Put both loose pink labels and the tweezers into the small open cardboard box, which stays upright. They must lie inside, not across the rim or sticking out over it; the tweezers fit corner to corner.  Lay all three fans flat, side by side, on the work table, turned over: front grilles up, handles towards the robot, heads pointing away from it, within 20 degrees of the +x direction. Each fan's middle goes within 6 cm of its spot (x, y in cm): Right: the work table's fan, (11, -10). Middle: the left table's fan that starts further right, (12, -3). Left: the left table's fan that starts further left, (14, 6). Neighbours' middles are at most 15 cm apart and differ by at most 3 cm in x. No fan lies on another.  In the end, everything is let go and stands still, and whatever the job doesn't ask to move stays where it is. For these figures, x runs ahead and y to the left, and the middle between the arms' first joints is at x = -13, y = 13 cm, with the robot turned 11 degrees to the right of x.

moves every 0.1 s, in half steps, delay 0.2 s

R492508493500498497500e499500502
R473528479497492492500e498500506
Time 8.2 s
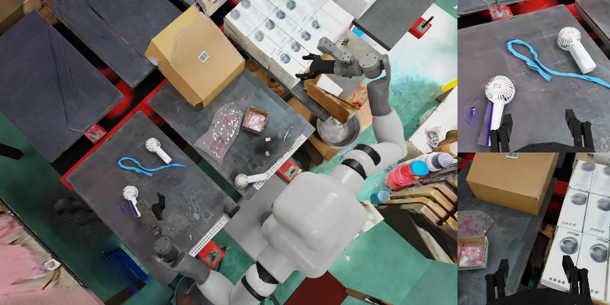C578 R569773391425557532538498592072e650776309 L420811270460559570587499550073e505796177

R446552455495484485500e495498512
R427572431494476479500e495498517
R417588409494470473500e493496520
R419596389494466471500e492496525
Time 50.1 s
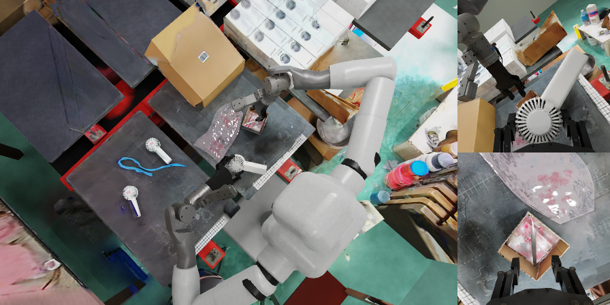C578 R528809355477597492466500594044e619722357 L508771298571526566547552429061e468768175

L475434486530504499490e498484487
L478442486525504498490e498486490
L482454487521502497490e498488493
L487464491517502499490e498490493
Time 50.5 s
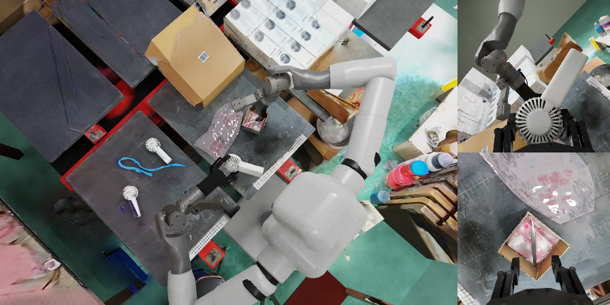C578 R528809355477597492466500594044e619722357 L505757296574511567545565439061e467765172

L491480495508500499490e500494497
L493492499e498498499
L496496499
hold
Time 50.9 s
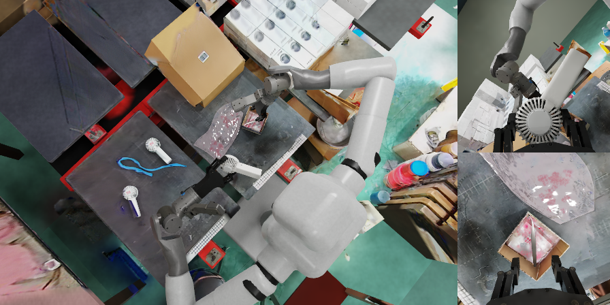C578 R528809355477597492466500594044e619722357 L502750294575503566545572446061e466763171

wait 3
R499504489494500500500e500504500
R504510456481502497500e496510502
R510518413461504493500e492520503
R512514375443506490500e488530505
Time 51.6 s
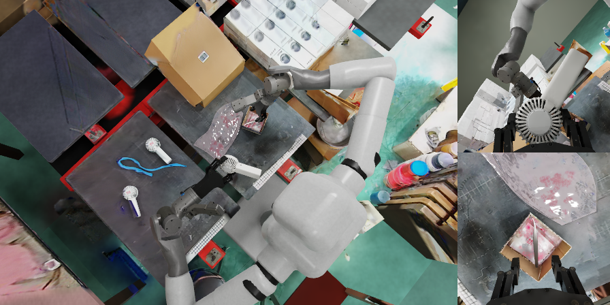C578 R528809352478597489466503594044e619723357 L502750294575503566545572447061e467763171

R510500346428508488500e485540505
R506478330418510487500e486550504
R501448328408510486500e487556502
R495416342401512488500e489562498
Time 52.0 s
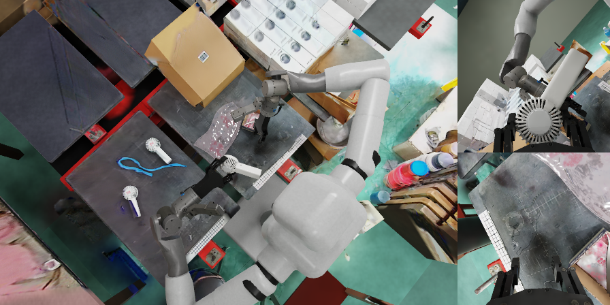C578 R530809329482587455471539587044e617727357 L502750294575502566545572447061e467763171

R486390371399516488500e494564495
R477372408399516491500e498566490
R470368452403518492500e501564487
R470378492410520493500e505558486
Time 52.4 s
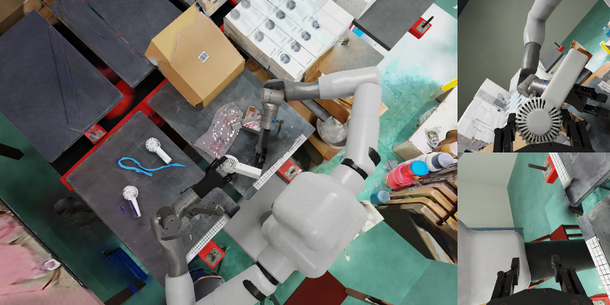C578 R527787294480529407483593533044e616740357 L502750294575502566545572447061e467763171

R472396520420518497500e507552483
R476420537436516497500e506544484
R481444539452514498500e509532487
R489472528472510499500e505518491
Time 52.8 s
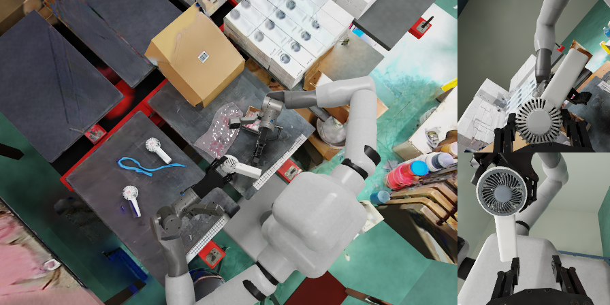C578 R521761293468471410486596474044e616751354 L502750294575502566545572447061e467763171

R496494510490504499500e501508496
hold
hold
hold
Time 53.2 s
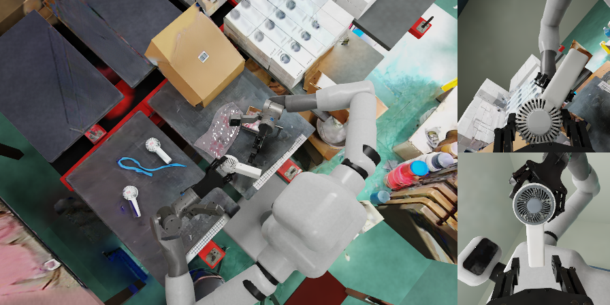C578 R520755298463456418485590458044e617755353 L502750294575502566545572447061e467763171

hold
R494498492e496502499
R484488473e489504501
R477472451499498502500e479506503
R476464436e473506503
R479468439e476506503
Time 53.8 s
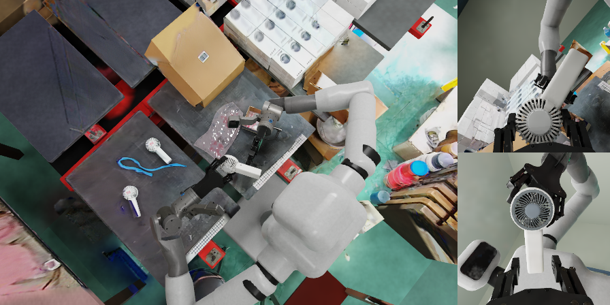C578 R517754294462456418485590459044e616755353 L502750294575502566545572447061e467763171

R489478458500496500500e483504501
R497490482e492502501
R500496494
R500496497
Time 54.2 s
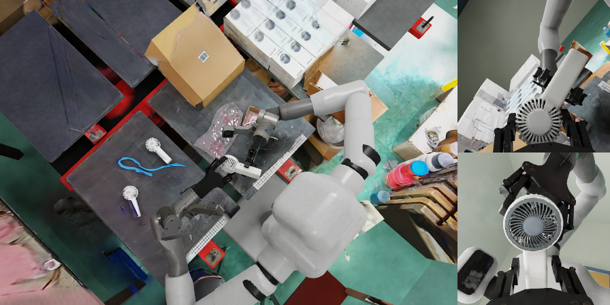C578 R513749285463456418486590458044e613756353 L502750294575502566545572447061e467763171

R501496498
hold
hold
R500498500500500500472
R500498500500500500472
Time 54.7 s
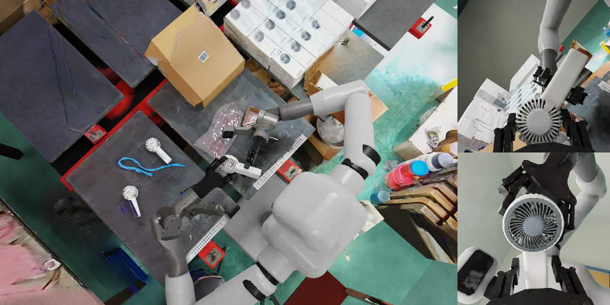C578 R513749284464456418486590458044e612756353 L502750294575502566545572447061e467763171

R500500500500500500482
R500500500499500502488
R500500500499500502488
R500500500500500500488
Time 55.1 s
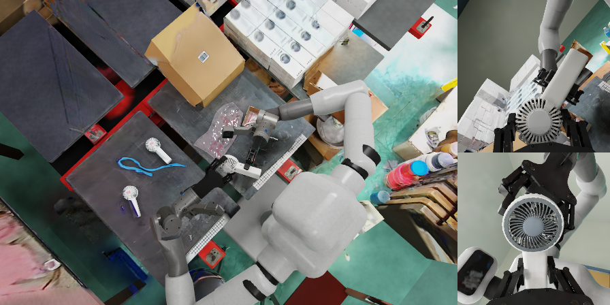C578 R513749284464456418486590458028e612756353 L502749294575502566545572447061e467763171

L500502500500500500514
L500502500500500500513
L500502500500500500510
L502500501
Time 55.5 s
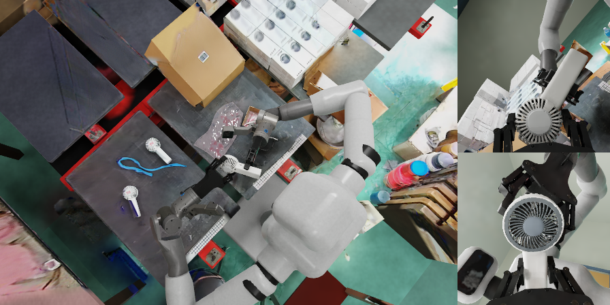C578 R513749284464456418486590458028e612756353 L502750294575502566545572447066e467763171

L502500501
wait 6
L476502479e502484483
L432500441e505452454
L416500435e507440450
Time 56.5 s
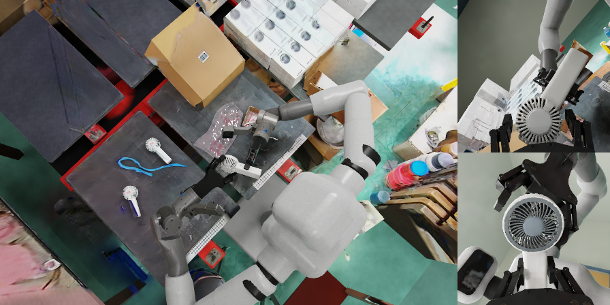C578 R513749284464456418486590458028e612756353 L502749293575502566545572447072e467762170

L450504466e504466474
L487504491
hold
hold
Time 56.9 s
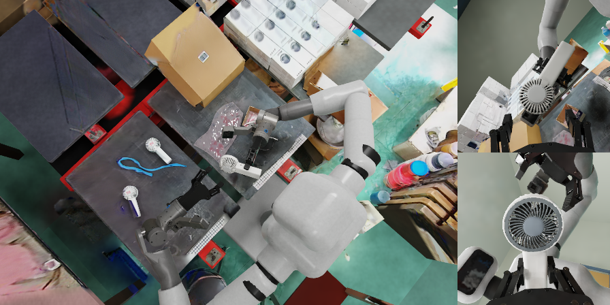C578 R513749284464456418486590458028e612756353 L491749284575502566545572447072e468754164

hold
L496496502e499502502
L487486512502496491500e498506506
L471472527502488480500e498510509
L454464540502482470500e497512513
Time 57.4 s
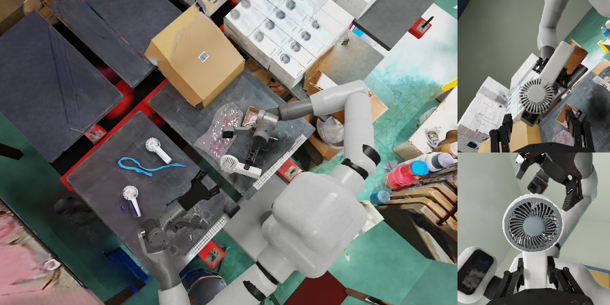C578 R513749284464456418486590458028e612756353 L490749284574501567546571447072e468755164

L438454549503478463500e494516519
L420454558501474456500e492518525
L401456565499470449500e491520529
L384466571496468444500e488522535
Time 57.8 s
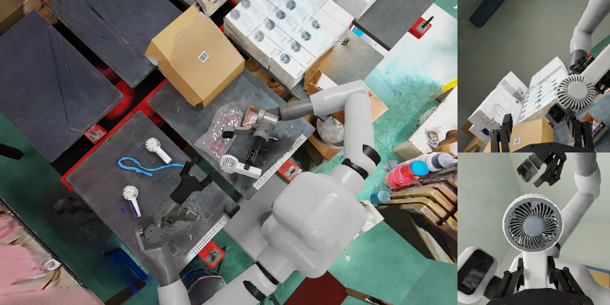C578 R513749284464456418486590458028e612756353 L480740293563484576568559456072e467757167

L370480578495466439500e486522541
L361502580490466435500e483520546
L359528582484466436500e482518551
L362556584477466435500e482514556
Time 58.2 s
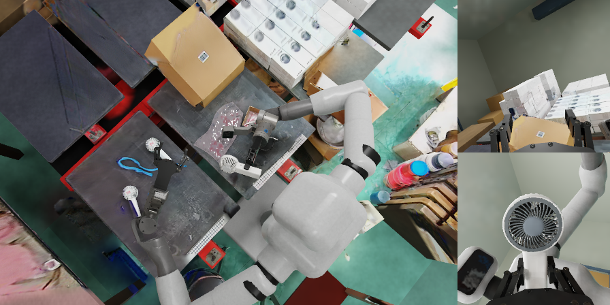C578 R513749284464456418486590458028e612756353 L454734308531466589595521476072e464761174

L377582586472470435500e481510561
L395608586466472438500e480506565
L418628582461476442500e480500568
L445642574452480445500e481496571
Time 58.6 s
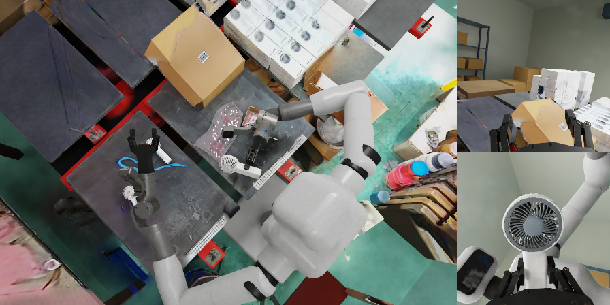C578 R513749284464456418486590458028e612756353 L426748325492477597596471501072e461764185

L470648562447484451500e482490572
L495646549446488458500e484484573
L512642535442490466500e486478573
L528630519440496471500e488472574
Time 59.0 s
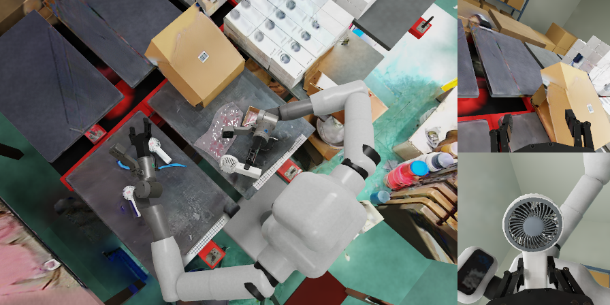C578 R513749284464456418486590458028e612756353 L416778339477519595576442530072e457763199

L537610503440500477500e491468571
L535592488441502485500e493464568
L534572477444504491500e496462565
L527552466447506496500e498460560
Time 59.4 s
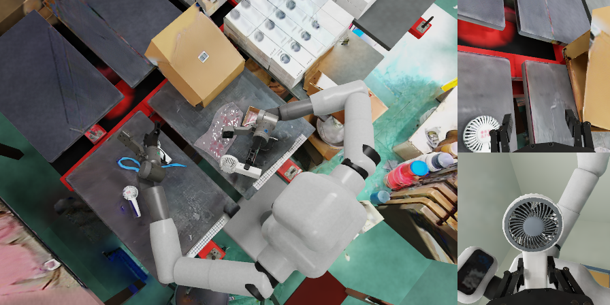C578 R513749284464456418486590458028e612756353 L422805341482562576562447558072e455758214

L519534461449508501500e501460554
L512518460454510504500e503460551
L505504461461510505500e503460545
L496496462465508507500e504462538
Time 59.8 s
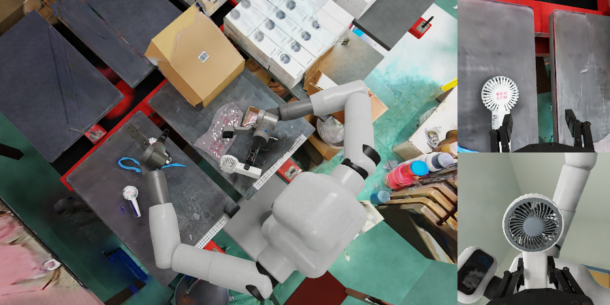C578 R513749284464456418486590458028e612756353 L428816333488587547564471571072e455750225

L491488465468506509500e505466534
L490484472475506510500e506472527
L489484479482506508500e504478520
L490488484488504505500e504484514
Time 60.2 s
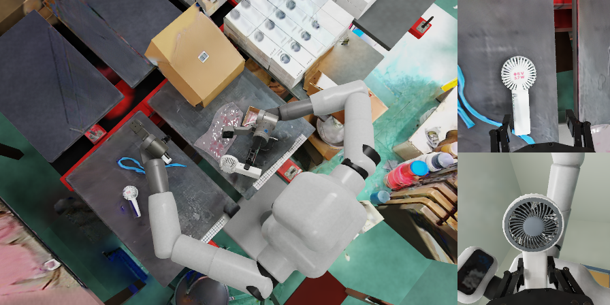C578 R513749284464456418486590458028e612756353 L428816325486596525569492572072e456743233

L494492492492502503500e502490510
L497496497e502494507
hold
hold
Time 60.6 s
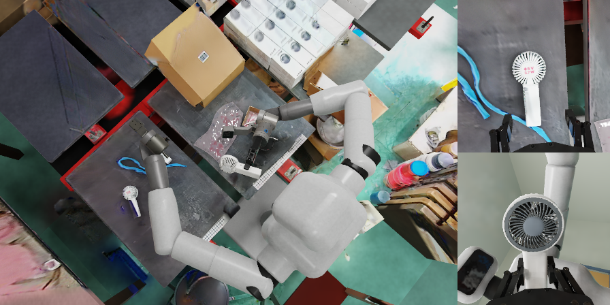C578 R513749284464456418486590458028e612756353 L427814322483597518571500571072e456740235

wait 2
L508520485e495510485
L521556460e486526456
L526570449e485532447
L519544469e492518469
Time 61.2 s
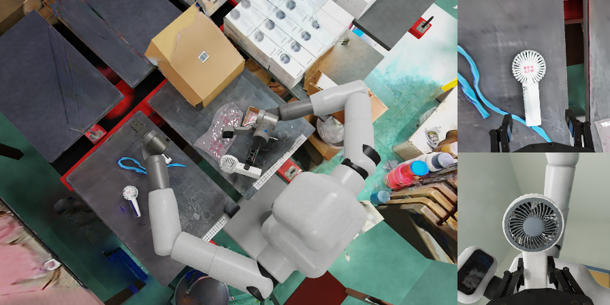C578 R513749284464456418486590458028e612756353 L428816320482597518571500571072e456741234

L509512492
hold
hold
hold
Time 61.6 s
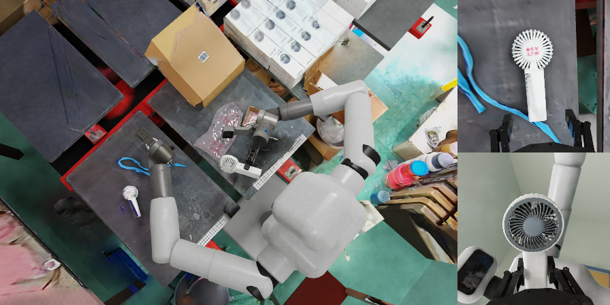C578 R513749284464456418486590458028e612756353 L431823315483597517571500571072e454744228

hold
R500502497e497500500
R496510489507498498490e496496502
R497522476514498496490e493492505
R496532465520498496490e489488506
R494546458527496494490e488484508
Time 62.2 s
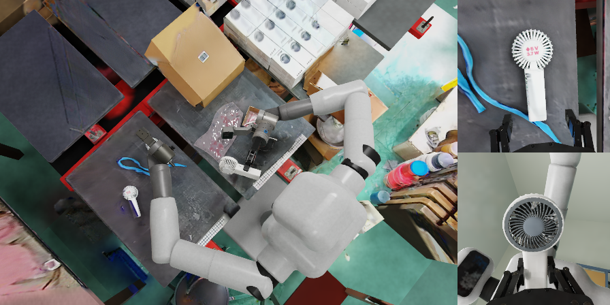C578 R513751283464460416487591462028e612755354 L431823315483597517571500571072e454744228

R494558455533496492490e484480510
R496568454536498492490e482474511
R499580459542498492490e482470511
R501590466546496490490e481468513
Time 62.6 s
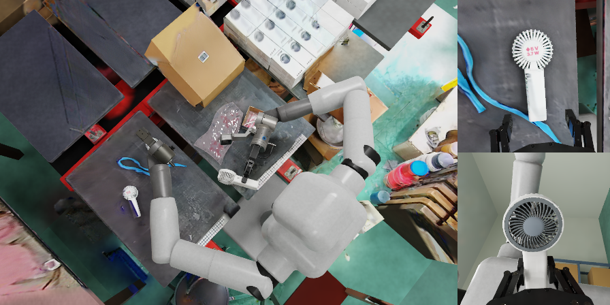C578 R512762274464481409492598483028e609752355 L431823315483597517571500571072e454744228

R501596477550498488490e479464511
R504604490553500488490e482460511
R508606507556502488490e484456510
R513606525557502486490e484454510
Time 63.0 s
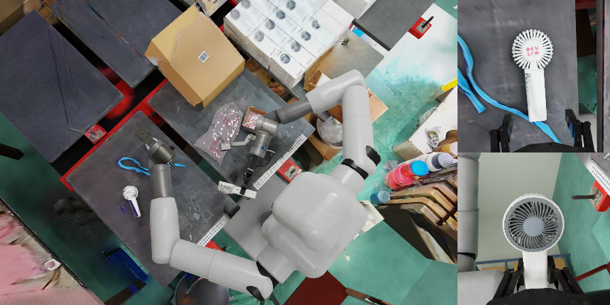C578 R511782269464517408500598518028e606745357 L431823315483597517571500571072e454744228

R517604541557504486490e485452508
R521598558557506486490e488452505
R526590573559506485490e489452504
R528578586559508485490e490452502
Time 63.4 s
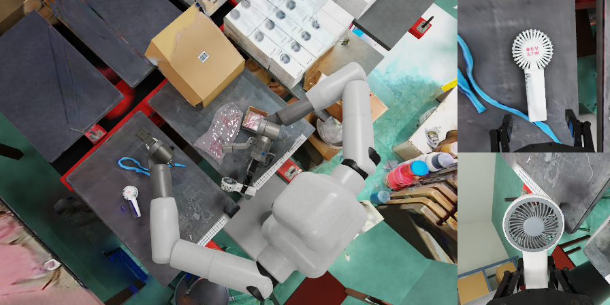C578 R514805276465557426510581557028e603736359 L431823315483597517571500571072e454744228

R532564597556508485490e492452501
R536552601553508485490e496454499
R537540604550510485490e497456497
R539526601546512487490e500458497
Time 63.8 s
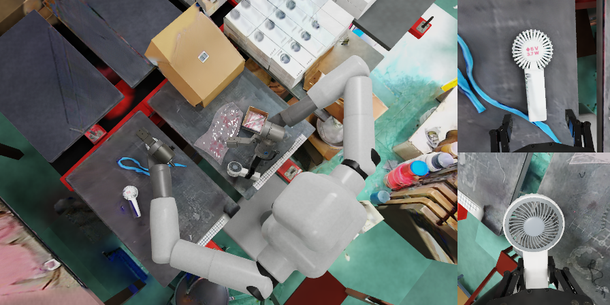C578 R520821295469586458523549584028e602727360 L431823315483597517571500571072e454744228

R539514598542510489490e501462496
R538506587536510489490e501468496
R533502574532510491490e501472496
R529498558525506493490e500478497
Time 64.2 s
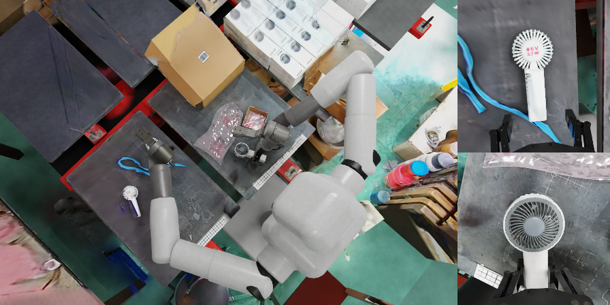C578 R528827316476597491533517593028e602719359 L431823315483597517571500571072e454744228

R523498541517504493490e501484496
R513498525511504496490e501490498
R505500510e500496500
hold
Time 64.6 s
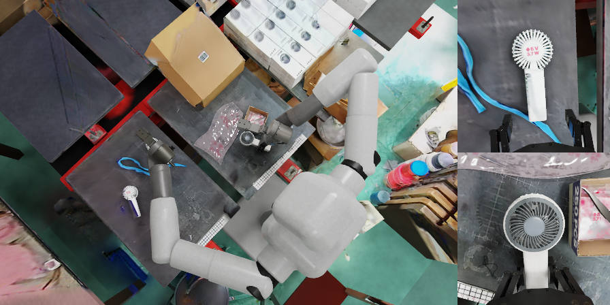C578 R533826327481598508538500593028e602715358 L431823315483597517571500571072e454744228

hold
hold
hold
L496510502500502500472
L493518505500502500472
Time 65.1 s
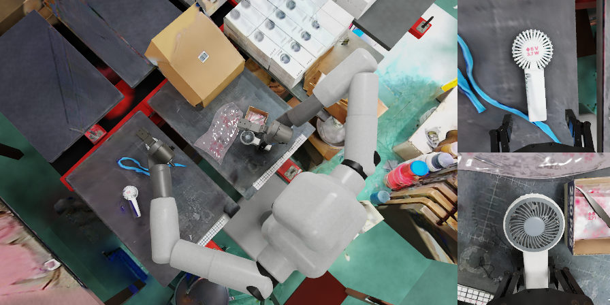C578 R533826328481598509538499592028e602715358 L431823315483597517571500571072e454744228

R504510498e520532504 L496528502498500499482
R508520494e524546505 L502530501
R513526488 L501532498e509534502
R512526489497500500490 L501532498e510536501
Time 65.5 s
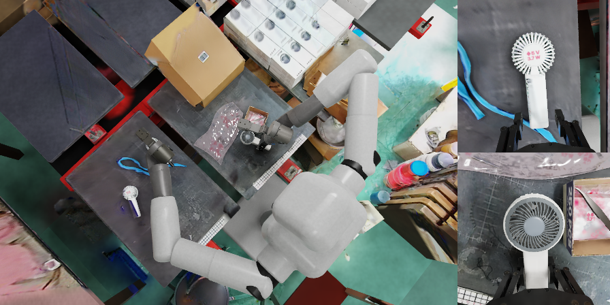C578 R533827329481598510538498593028e603717359 L430826316483597518571500570045e455745229

R508520494 L507526501
R507518495e517536502 L506518502
R504518498e518540500 L503514503
R503512497497500500517 L502510501500500500472
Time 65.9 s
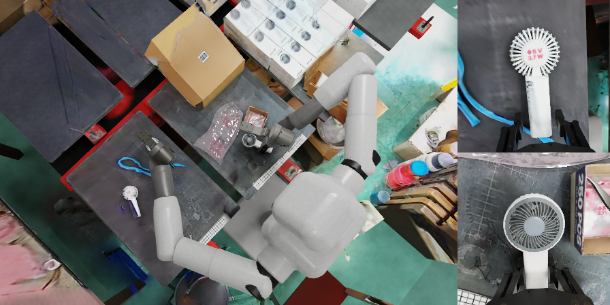C578 R535831327480598509538499593028e604723359 L430832316483597517571500570045e456751230

R501504498498500499517 L500504500500500500472
R499500502500500500513 L500500500500500500482
L500500500500500500489
L500500500500500500488
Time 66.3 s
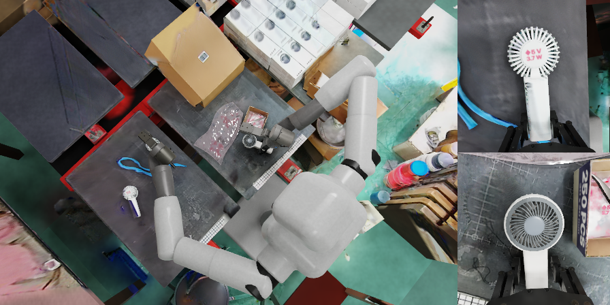C578 R536833326481598509538499593043e607727359 L430833316483597517571500570028e457751230

L500500500500500500488
hold
R499488502 L497492503
R496476505 L496482505
R493470505 L495474509
R492468503 L495472512e503500505
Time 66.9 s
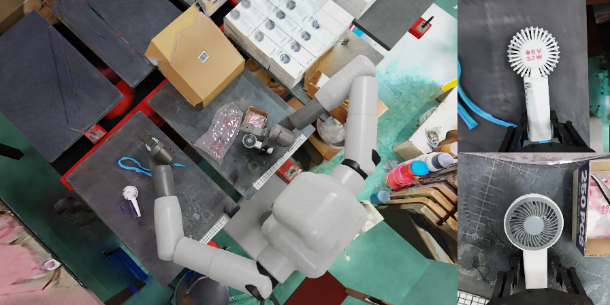C578 R536832326481598508538500593044e607726359 L430833316483597517572500570028e457751230

R493468502 L494472510e503502505
R493468502e515498498 L495474509
R495468503e515500498 L496474507
R496474502 L496476510
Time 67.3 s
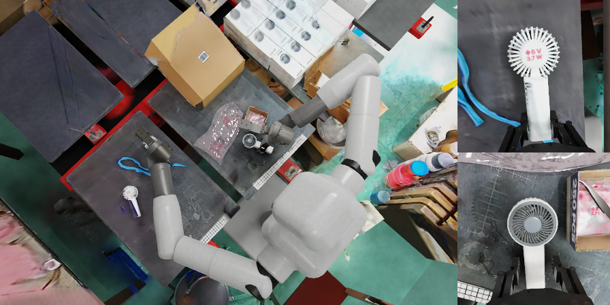C578 R535827327481598508538500593044e608724359 L429828317483597517572501570028e457751231

R497486500 L495478509
R497494500 L496480507
L496480507
L499482507
